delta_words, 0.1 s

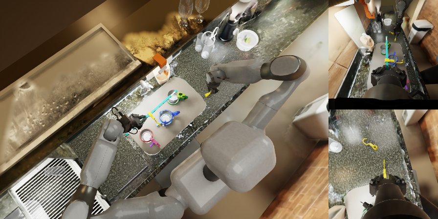R 320 1210 492, 9 99 5, 49 0 -87, 22. L -106 1055 272, 47 77 44, 69 0 -73, 12. Camera 1272, 0 96 29, 100 0 0

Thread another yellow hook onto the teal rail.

R right 2 down 2 away 3 tipaway 0 open 1 L right 0 tipaway 0 close 12
